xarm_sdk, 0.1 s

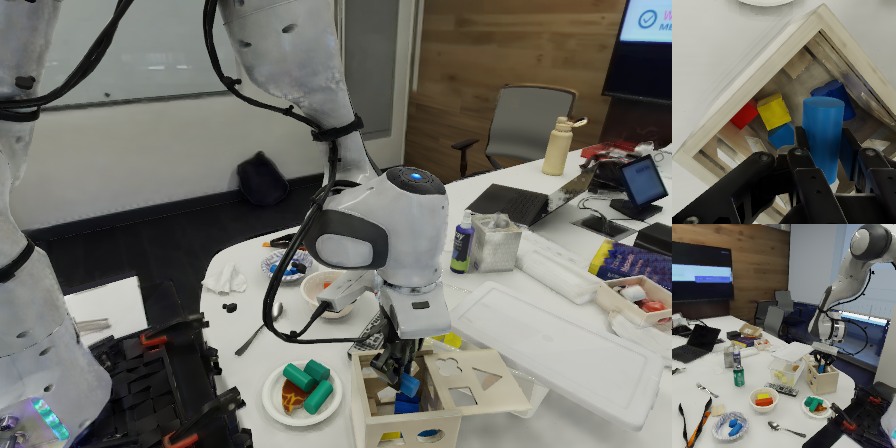R 463 -167 143, 5 5 -100, 93 35 6, 27. Camera 137 -514 651, 46 76 -45, 86 -51 0
arm.set_servo_cartesian([462.5, -167.1, 143.0, 176.4, -1.5, 110.6])
arm.set_gripper_position(263)

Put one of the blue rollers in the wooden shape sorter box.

arm.set_servo_cartesian([468.0, -174.0, 96.1, 176.1, -0.3, 110.4])
arm.set_gripper_position(2)
